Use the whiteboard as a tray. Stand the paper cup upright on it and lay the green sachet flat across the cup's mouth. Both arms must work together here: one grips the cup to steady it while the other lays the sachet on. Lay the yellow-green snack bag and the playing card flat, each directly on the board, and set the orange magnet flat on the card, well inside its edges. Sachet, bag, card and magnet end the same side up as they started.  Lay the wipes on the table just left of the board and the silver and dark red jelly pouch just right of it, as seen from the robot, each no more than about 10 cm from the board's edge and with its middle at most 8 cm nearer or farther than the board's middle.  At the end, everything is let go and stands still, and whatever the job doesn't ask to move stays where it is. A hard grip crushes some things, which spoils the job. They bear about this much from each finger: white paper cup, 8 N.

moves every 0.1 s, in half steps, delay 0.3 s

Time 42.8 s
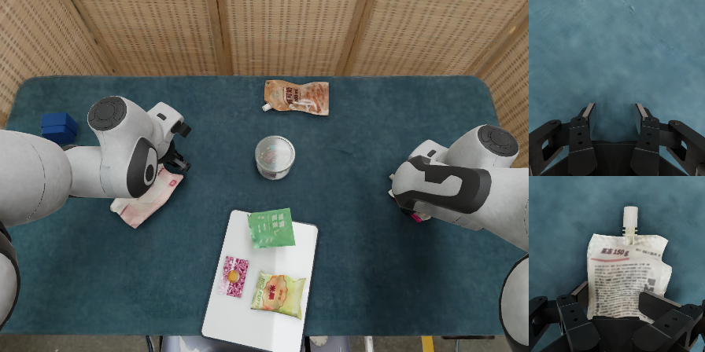C568 R601715318499600499576501565058e575567244 L448713345513598517580499440044e425572255

R501452498
R501458498
R501474498
R501496498
hold
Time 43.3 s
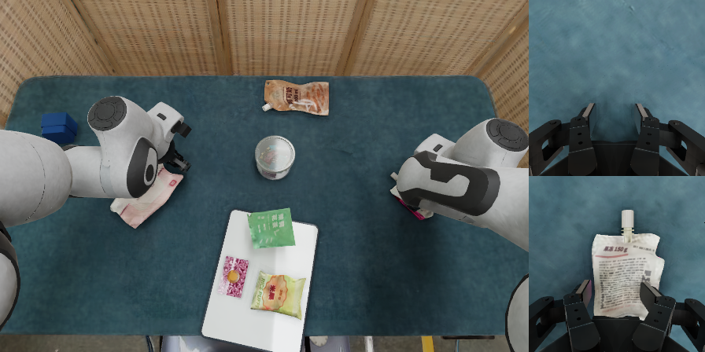C568 R602708318500600500576500565058e573565240 L448713345513598517580499440044e425572255

hold
hold
R504500505500498500527
R510502511500494500527
R515504514500492500524
R515506514499494502516
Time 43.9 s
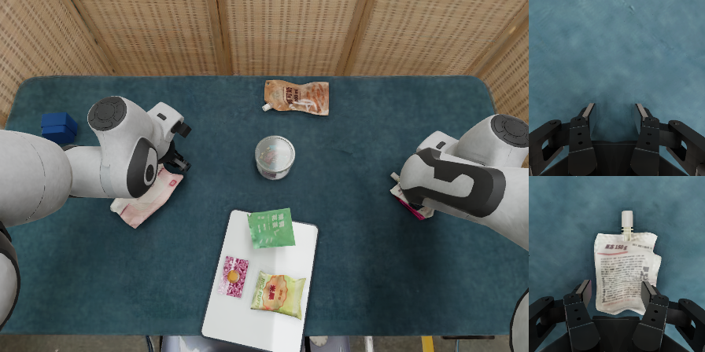C568 R602706318500600500576500565059e573564239 L448713345513598517580499440044e425572255

R506502509499496502507
R501500506
hold
hold
hold
